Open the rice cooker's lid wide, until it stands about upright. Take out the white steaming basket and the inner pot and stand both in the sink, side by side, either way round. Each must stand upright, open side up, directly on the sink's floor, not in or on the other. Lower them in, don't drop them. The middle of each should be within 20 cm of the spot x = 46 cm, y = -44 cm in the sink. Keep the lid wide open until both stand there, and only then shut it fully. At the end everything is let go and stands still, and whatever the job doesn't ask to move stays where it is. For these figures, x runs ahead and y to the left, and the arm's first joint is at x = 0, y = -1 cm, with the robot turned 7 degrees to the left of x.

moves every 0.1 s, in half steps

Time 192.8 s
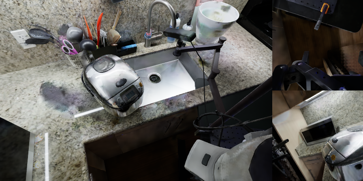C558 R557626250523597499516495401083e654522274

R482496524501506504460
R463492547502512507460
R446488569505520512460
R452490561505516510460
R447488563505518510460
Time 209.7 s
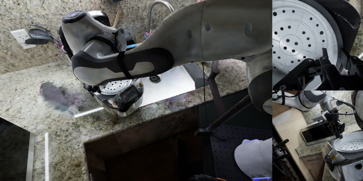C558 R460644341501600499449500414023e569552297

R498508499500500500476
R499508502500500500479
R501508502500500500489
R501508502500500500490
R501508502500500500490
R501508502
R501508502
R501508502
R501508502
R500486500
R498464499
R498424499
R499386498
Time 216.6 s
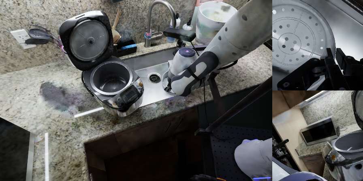C558 R554700376498600507436504423010e593543318

R516532503497498510490
R501528498500498508490
R492526493500496508490
R486524492502496509490
R488520492502496509490
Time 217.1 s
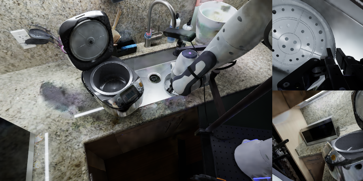C558 R558706377497600504435501424010e594547323

R489514495502496507490
R489512495502496507490
R485510493502496507490
R485512493502496507490
R486512492502496507490
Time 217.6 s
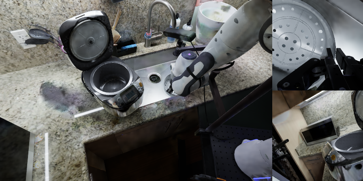C558 R558708378497600504435501424010e594549325

R488510492502496507490
R488508490502498507490
R489508488502498507490
R489508488502498507490
R489508488502496507490
R491508487503496505490
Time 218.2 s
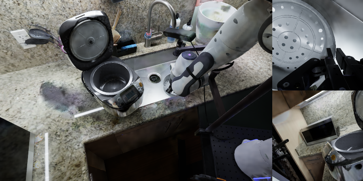C558 R557708378495600505436501423010e594549326

R496508486
R498506485
R500506485
R500506485
R500506485
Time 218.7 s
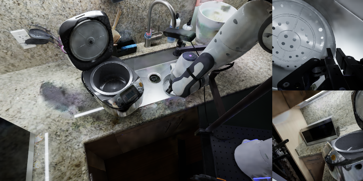C558 R556708378494600506436501423010e594550326

R500506485
R500506485
R502506486
R502506486
R502506486
R502506486498500499521
R502506486498500499521
R502506486498500499521
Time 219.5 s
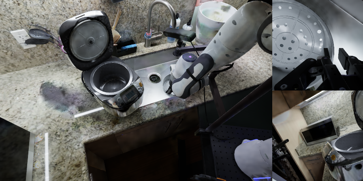C558 R556710376494600505437500423024e594550326

R501498496500500500512
R500488506
R499484510
R500484508
R502484507
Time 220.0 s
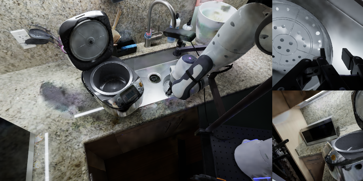C558 R556710376494600505437500423032e594551327

R503488505
R504492501
R505496497
R506500494
R506502494
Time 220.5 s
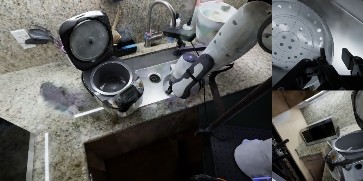C558 R556709377493600506436500423032e594550326

R506502495
hold
hold
hold
R483458487501500498500
R466416473505500497500
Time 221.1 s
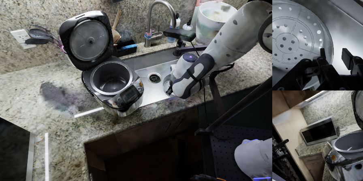C558 R556708376494600506437501423032e594548324

R446382452509502497500
R430362433512502495500
R427354424509502497500
R433352423509502497500
R446350438507502498500
